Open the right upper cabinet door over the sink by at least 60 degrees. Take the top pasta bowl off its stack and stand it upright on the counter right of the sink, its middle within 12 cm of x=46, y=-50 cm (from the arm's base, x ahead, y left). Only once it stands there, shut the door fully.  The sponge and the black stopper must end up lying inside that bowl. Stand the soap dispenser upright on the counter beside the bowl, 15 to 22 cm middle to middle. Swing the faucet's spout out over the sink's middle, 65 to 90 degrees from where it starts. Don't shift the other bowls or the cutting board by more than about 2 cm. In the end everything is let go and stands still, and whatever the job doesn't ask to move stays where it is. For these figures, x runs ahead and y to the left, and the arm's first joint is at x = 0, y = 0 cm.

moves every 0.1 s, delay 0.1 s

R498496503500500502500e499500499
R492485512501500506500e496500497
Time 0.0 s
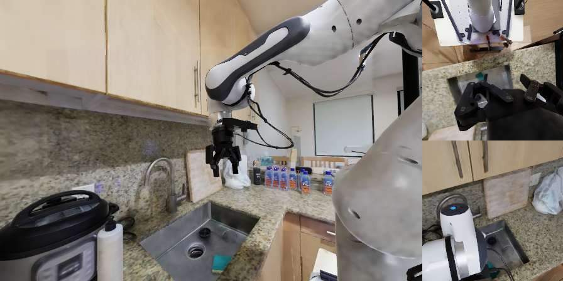C499 R517534361509598482423496437088e599452293

R483468526502500514500e491500493
R475445543504499522500e484499490
R472421559507498529500e477499487
R474401573512497532500e471499486
R480384582518495534500e466498488
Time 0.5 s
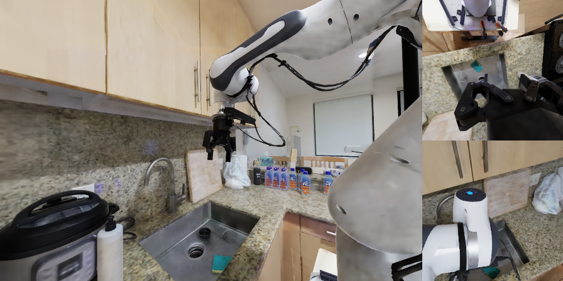C499 R509516377482598489426479436088e595452290

R488413560515496524500e473498493
R495406561519495523500e471498496
R500395565525494523500e468498499
R507376572532494524500e464497501
R509405554524495516500e471497504
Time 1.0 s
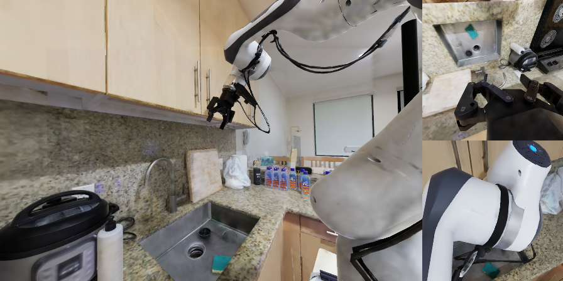C499 R507477402449585514438475426088e586453286

R514405548526496513500e472497507
R515406544527495511500e474497510
R518403542529496510500e473496512
R519413536526497507500e477496513
R514437527520497504500e482496513
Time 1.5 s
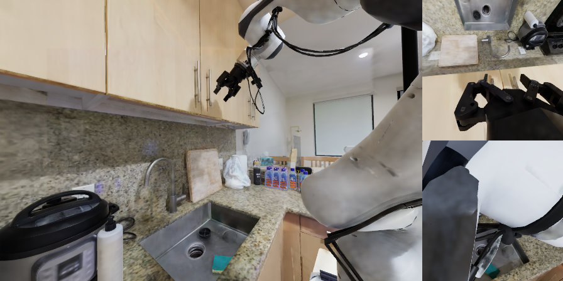C499 R515442416436567539442492419088e578453285

R506463519512497502500e489496513
R500481514506498500500
R497490511503498500500
R497492510
R498492509
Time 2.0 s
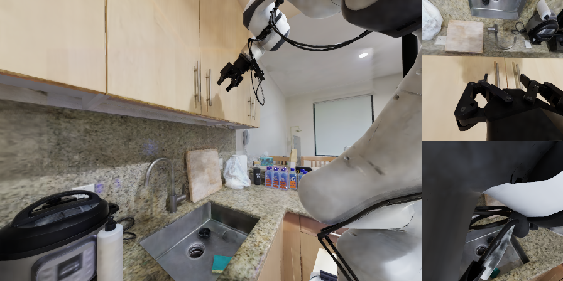C499 R517435418435563543443498418088e575452287

R499492508
R499493507
R499496505
R499498502
hold
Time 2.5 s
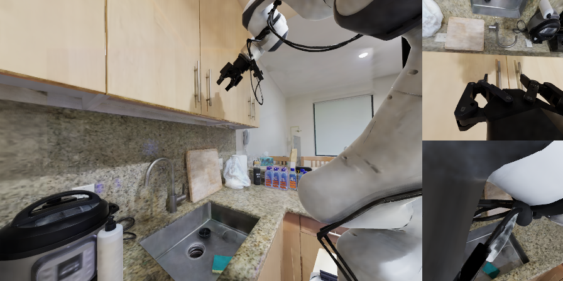C499 R517433421435562544444500417088e574452288

hold
R500500498
R501501498
R501501498
R501501498
R501501498
R501501498
R501501498
R501501498
R501501498
R501501498
R501501498
R501501498
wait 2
R492501506500501500484
R482501513500501500484
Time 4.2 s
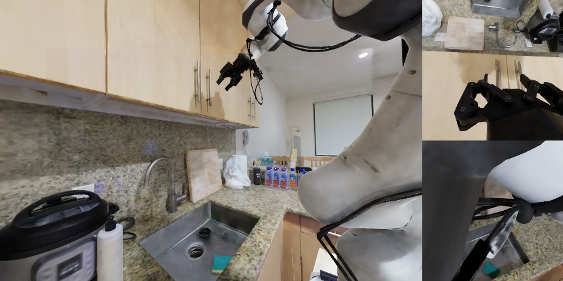C499 R516432420435562543445500417085e574451289

R472502521500501500468
R465501529500501501479
R466499531500502501473
R469496531500502501480
R475494527500503501490
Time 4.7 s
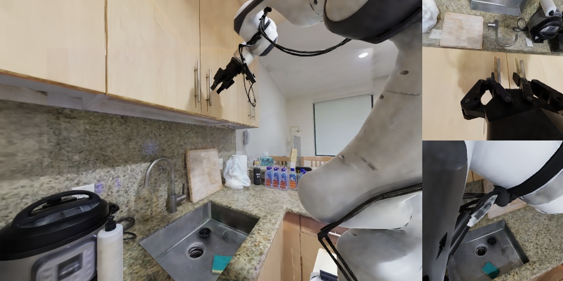C499 R507435425434562542446500416045e573451293

R479493524500503501500
R485494519500503500500
R491494515500503500500
R494495512500503499500
R496495511500503499500
